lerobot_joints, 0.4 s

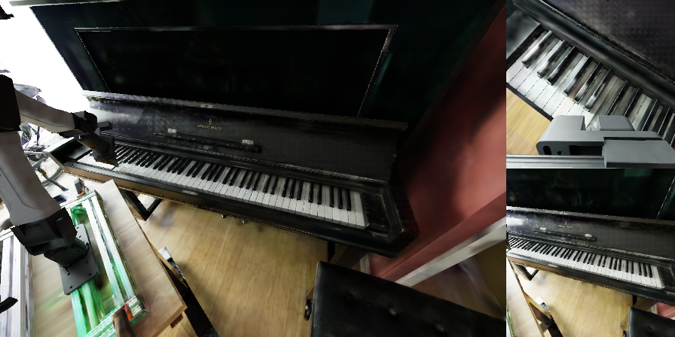R joints 63 116 69 -16 1 0, 189 375 8, 21 41 -89, 89 -45 1, 0. Camera 229 -495 537, 48 54 -69, 72 -69 -4
{"j1.pos": 63.5, "j2.pos": 115.8, "j3.pos": 69.1, "j4.pos": -15.9, "j5.pos": 0.6, "j6.pos": 0.1, "grip.pos": 0}

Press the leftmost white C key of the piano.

{"j1.pos": 63.4, "j2.pos": 120.0, "j3.pos": 70.4, "j4.pos": -16.1, "j5.pos": 0.2, "j6.pos": 0.2, "grip.pos": 0}
